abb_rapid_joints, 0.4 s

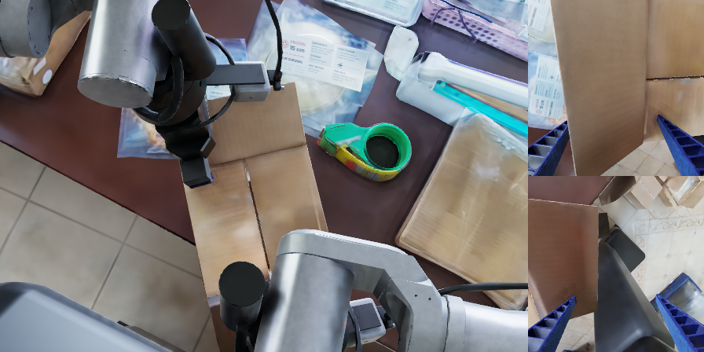R joints -85 -60 71 -144 -99 86 59, 130 -137 231, -20 -10 -98, -70 -69 21, 103. L joints -77 55 -64 -106 87 78 72, 346 75 201, 0 -23 -97, -78 -61 15, 103. Camera 192 -89 1004, 18 9 -98, 44 -90 0
T_ROB_R: MoveAbsJ [-84.7,-60.3,70.8,-143.7,-99.2,85.7,58.8], vmax, fine, tool0;
T_ROB_R: g_MoveTo 103.4;
T_ROB_L: MoveAbsJ [-76.6,54.8,-63.7,-106.3,87.1,78.4,72.2], vmax, fine, tool0;
T_ROB_L: g_MoveTo 103.4;

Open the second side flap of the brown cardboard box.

T_ROB_R: MoveAbsJ [-92.9,-49.5,69.5,-134.2,-98.5,94.7,31.5], vmax, fine, tool0;
T_ROB_L: MoveAbsJ [-76.4,54.8,-64.0,-106.2,87.0,78.6,72.2], vmax, fine, tool0;
